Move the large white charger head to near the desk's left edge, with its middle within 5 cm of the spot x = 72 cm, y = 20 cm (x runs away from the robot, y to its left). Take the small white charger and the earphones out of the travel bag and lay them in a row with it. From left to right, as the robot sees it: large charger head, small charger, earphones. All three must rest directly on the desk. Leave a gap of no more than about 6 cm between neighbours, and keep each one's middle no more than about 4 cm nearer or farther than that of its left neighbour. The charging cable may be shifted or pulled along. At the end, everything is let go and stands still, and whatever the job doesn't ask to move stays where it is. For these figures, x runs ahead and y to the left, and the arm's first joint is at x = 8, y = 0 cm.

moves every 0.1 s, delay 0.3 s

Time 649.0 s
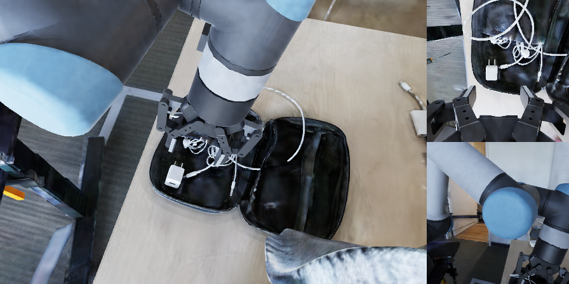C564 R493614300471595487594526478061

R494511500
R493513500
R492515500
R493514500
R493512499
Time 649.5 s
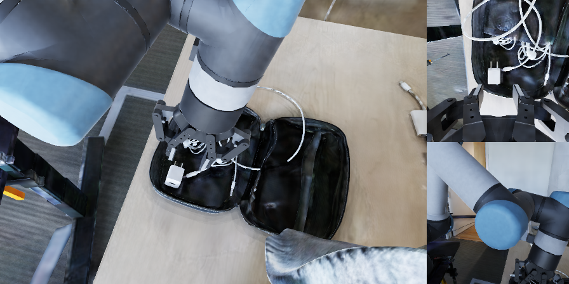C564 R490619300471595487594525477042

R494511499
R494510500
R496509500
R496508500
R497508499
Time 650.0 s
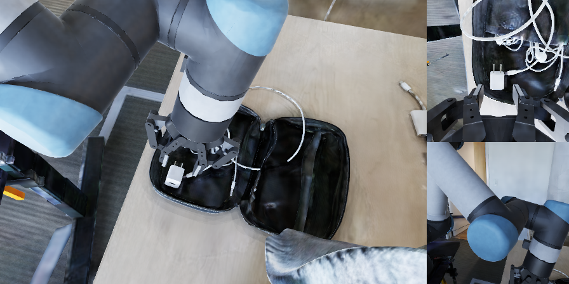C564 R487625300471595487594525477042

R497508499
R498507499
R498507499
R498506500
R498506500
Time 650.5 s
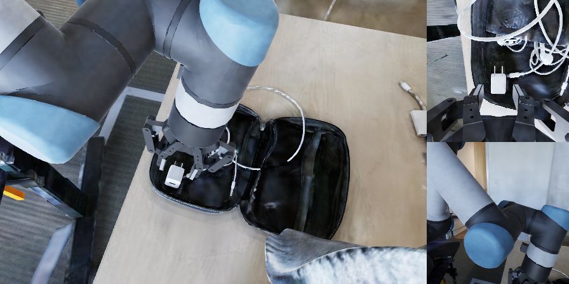C564 R486628300471595487594525477042

R498505500
R498505499
R498504499
R499504500
R499504500
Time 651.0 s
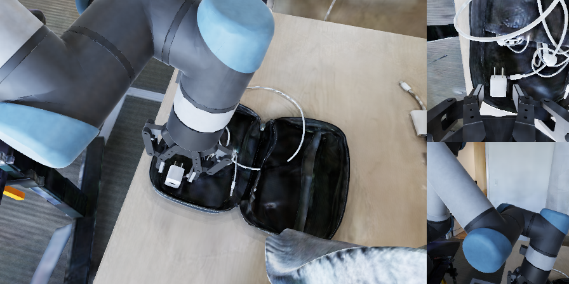C564 R485630300471595487594525477042

R499504500
R498504500
R499504500
R499504500
R499504500
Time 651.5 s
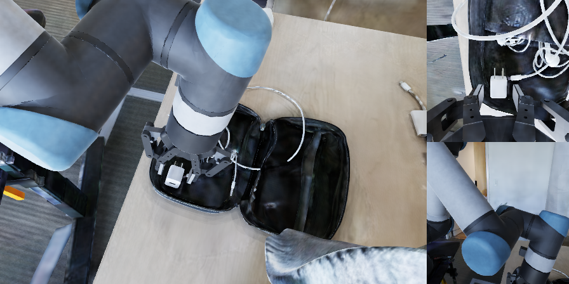C564 R485631299471595487594525477042

R499503500
R499503499
R499504499
R499504500
R499502500
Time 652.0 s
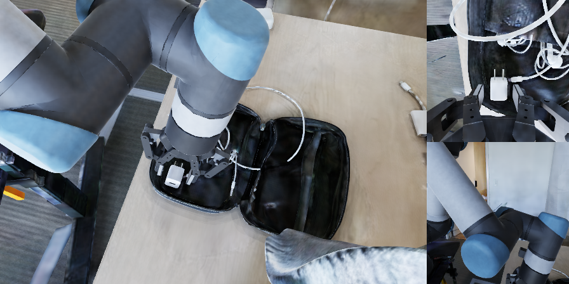C564 R484632299471595487594525477042

hold
hold
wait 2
R500501501500500500460
R500501501500500500460
R500501500500500500460
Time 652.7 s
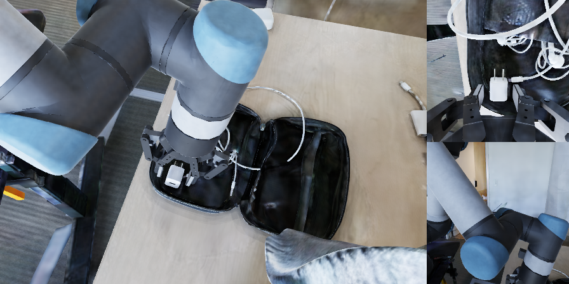C564 R484633299471595487594525477042

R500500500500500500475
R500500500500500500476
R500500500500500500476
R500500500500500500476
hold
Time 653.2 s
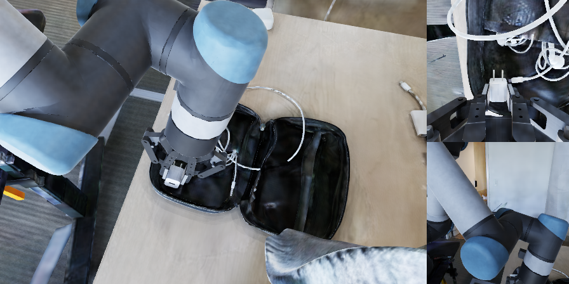C564 R484633299471595487594525477023

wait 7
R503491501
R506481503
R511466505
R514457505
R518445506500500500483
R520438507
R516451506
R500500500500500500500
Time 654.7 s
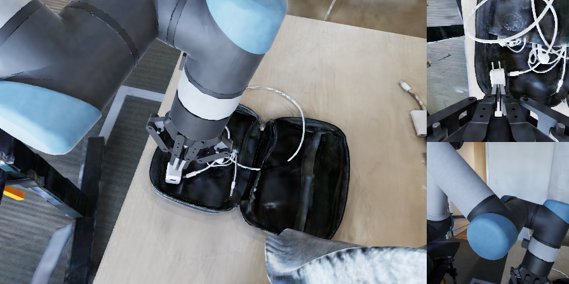C564 R488619301470595488594527477001

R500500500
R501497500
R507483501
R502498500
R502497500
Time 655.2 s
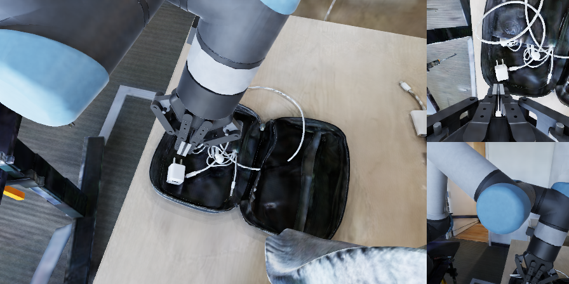C564 R491609303469594488593528477001

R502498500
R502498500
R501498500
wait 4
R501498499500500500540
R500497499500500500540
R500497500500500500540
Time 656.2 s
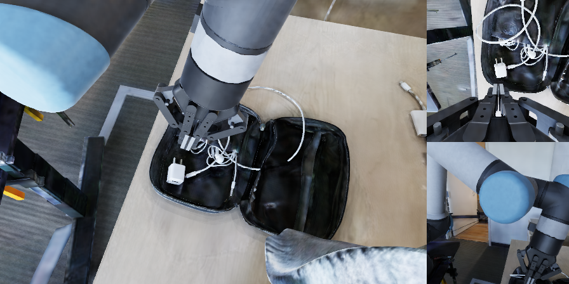C564 R491608303469594488593527477001

R500499500500500500528
R500500500500500500515
hold
hold
hold
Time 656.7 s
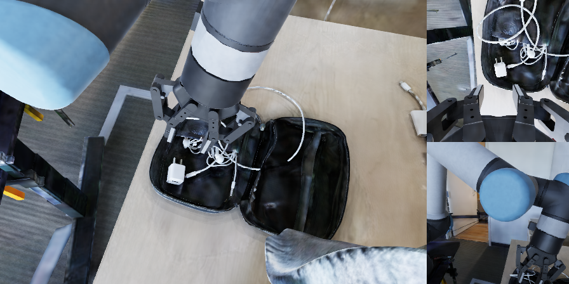C564 R491608303470594488593527477044

R498506499501499501491
R497512498503498502491
R497517498504498503492
R498514499503498502500
R497514499503498503500
R497514498503498503500
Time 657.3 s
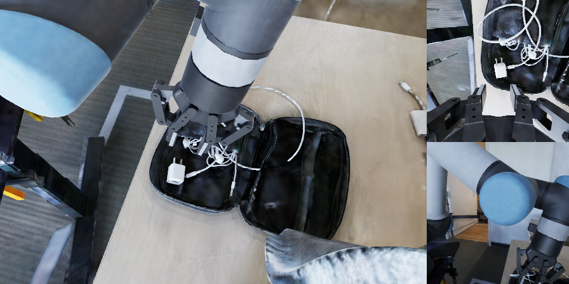C564 R491611302468594490593530480035

R496518497504498503500
R497518497503498503500
R497518498504498503500
R497518498504498503500
R497511499503498502500
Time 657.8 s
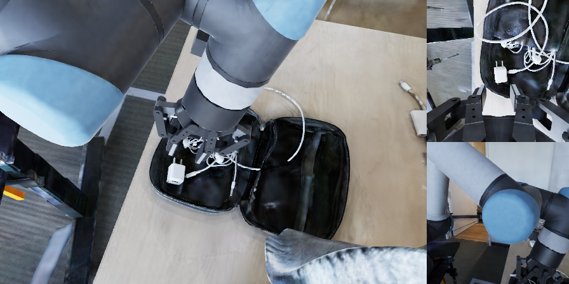C564 R490617301465593493593533484035

R497511498
R496512499502499502500
R496515499502499502500
R496513499502499502500
R496512499502499502500
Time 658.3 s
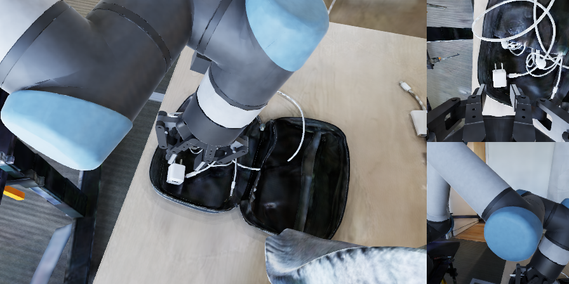C564 R489622300463593496592537488035

R496511499502499502500
R496511500
R497508500501499501500
R496508500
R496508500
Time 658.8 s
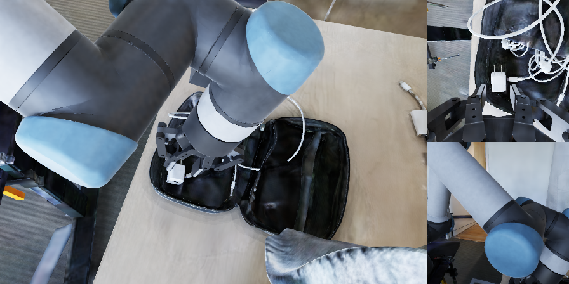C564 R488627300461592498592539490035

R496508500
R496507500
R496507500
R496507500
R496506500
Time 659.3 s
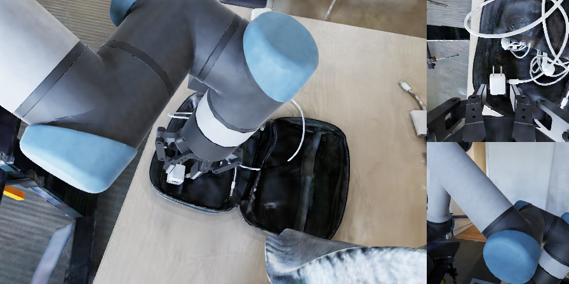C564 R487629300460592498592539491035

R496505500
R497505500
R497506500
R497506500
R496505500
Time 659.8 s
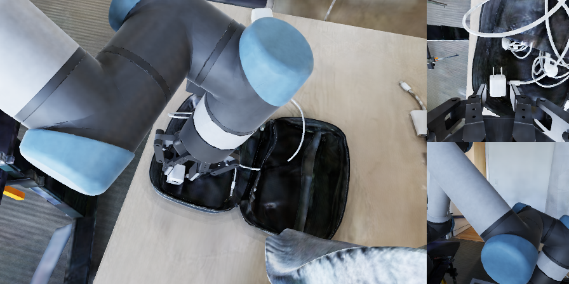C564 R486630300460592498592539491035

R496505500
R496505500
R497505500
R497505500
R497505500
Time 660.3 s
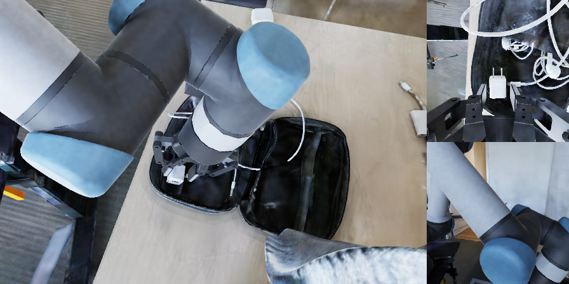C564 R486632300460592498592539491035

R496505500
R497504500
R497504500
R498503500
R498503500
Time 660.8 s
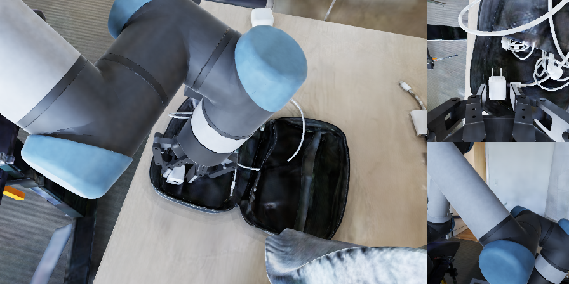C564 R485633300460592498592539491035

R498502500
R498502500
R498502500
R498501501
R499501501
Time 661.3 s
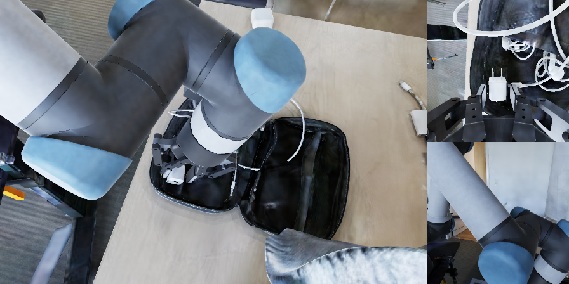C564 R485633300460592498591539491035

hold
hold
hold
hold
hold
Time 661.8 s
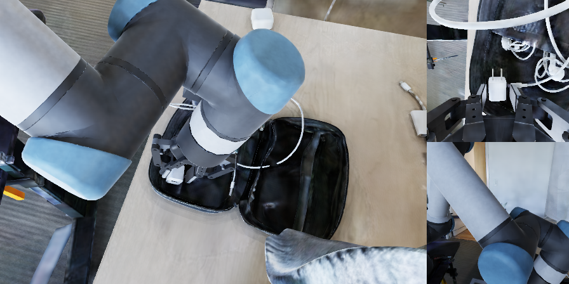C564 R485634300460592498591540491035

R500499500
R500498500
R501498500
R501498500
R502498500
R501499500
R501499499
R501499499
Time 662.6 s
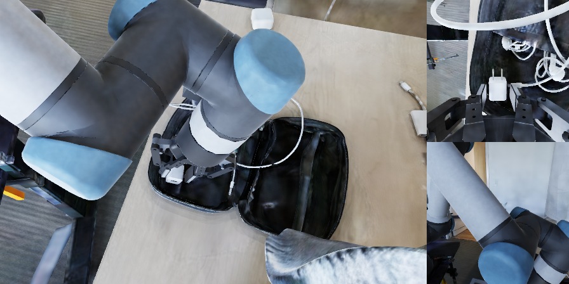C564 R485633300460591498591540491035

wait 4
R501499500500500500465
R501499500500500500465
R501499500500500500467
R500500500500500500477
R500500500500500500476
R500500500500500500476
hold
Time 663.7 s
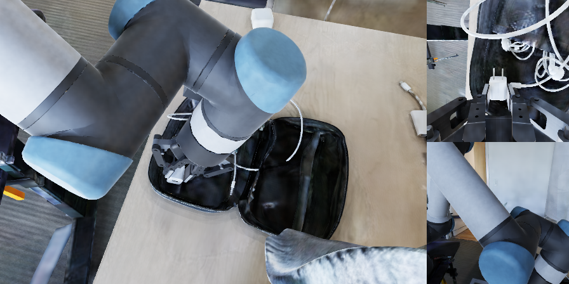C564 R485633300460591498591540491023

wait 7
R502496500
R503493500
R506487500
R507485501
R510478501
R511475501
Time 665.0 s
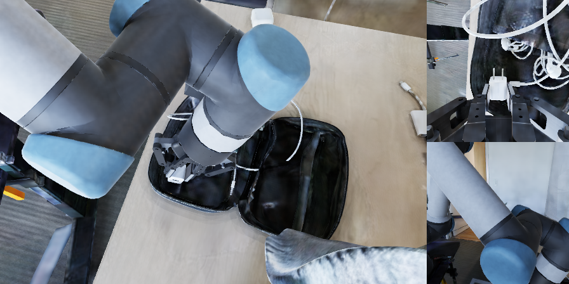C564 R486631300460591498591540491023

R516466501
R519460501
R521455501
R520455501
R513471501
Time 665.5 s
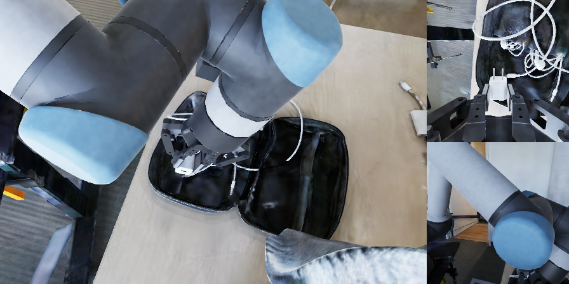C564 R492618300460591498591540491023

R506488501
hold
hold
R507503509499500498490
R526512531498498494490
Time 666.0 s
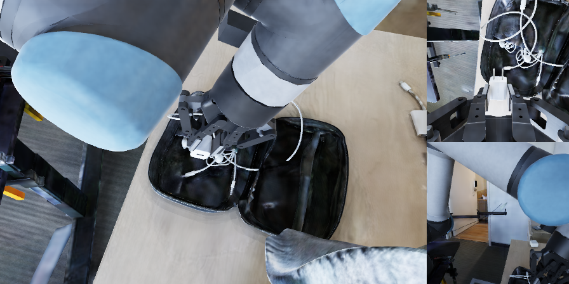C564 R497607300460591498591540491023

R548523564498496488490
R564532597499494483490
R566535622501493480490
R557534636503493480490
R542530635505493482490
R526523616506494486490
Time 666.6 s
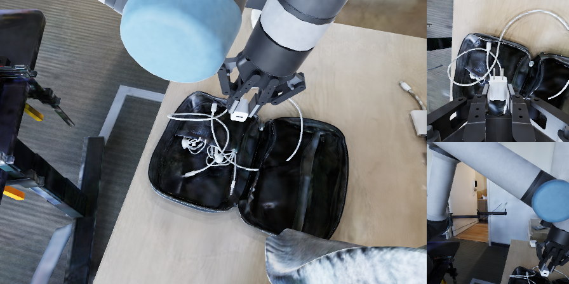C564 R518616332479598494598521497023

R513515578504496491490
R504508536502498496490
R501504509
R500503500
R500503499
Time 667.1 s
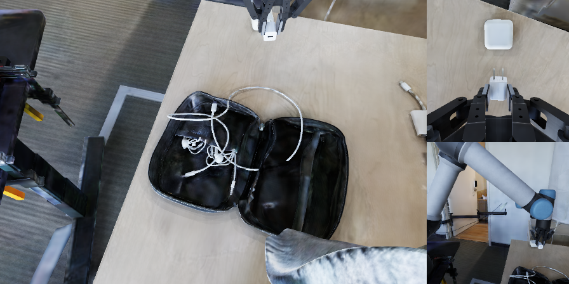C564 R530624377500600500600500505023

R500502499
R500502500
R500502500
hold
R500504500
R500507500
R499509500
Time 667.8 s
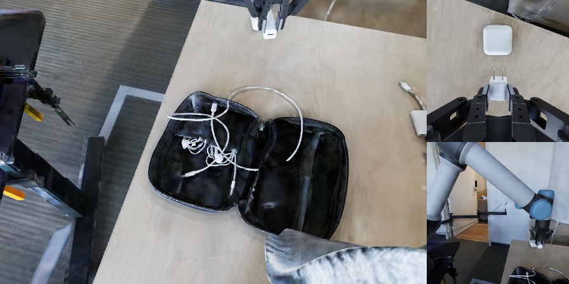C564 R530625377500600500600500506023

R499509500
R498509500
R499508500
R498507500
R498506500
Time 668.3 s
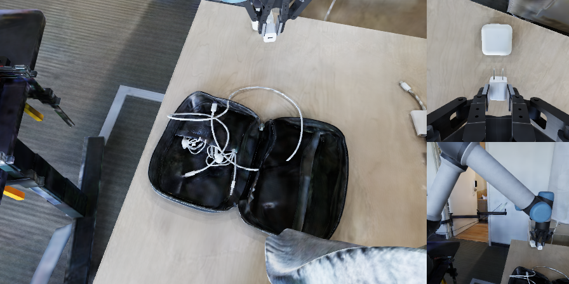C564 R531628377500600500600500506023

R498506500
R499506500
R499506500
R498505500
R498504500
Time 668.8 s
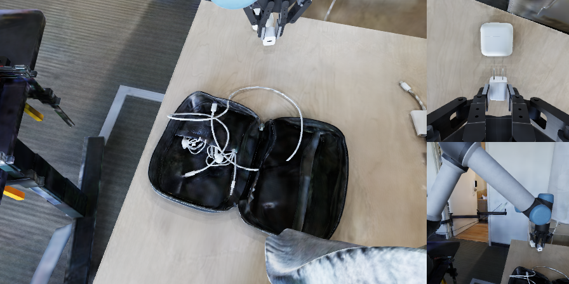C564 R531630377500600500600500506023

R498504500
R499505500
R498505500
R498505500
R498504500
